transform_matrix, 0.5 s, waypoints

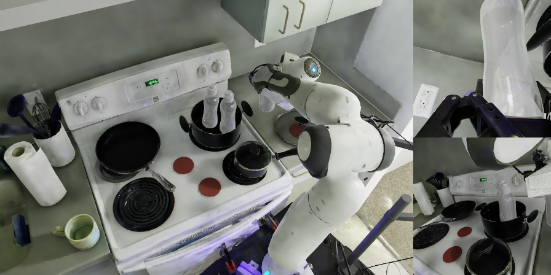R 525 -363 226, 66 -15 -74, 5 99 -16, 66. Camera -173 477 1147, 51 -39 -76, -61 -79 0
matrix: -0.754 0.052 0.655 0.525 -0.065 0.986 -0.154 -0.363 -0.654 -0.159 -0.740 0.226; gripper: 0.066

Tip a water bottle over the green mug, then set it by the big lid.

matrix: -0.712 0.119 0.692 0.562 0.057 0.992 -0.112 -0.410 -0.700 -0.041 -0.713 0.200; gripper: 0.027
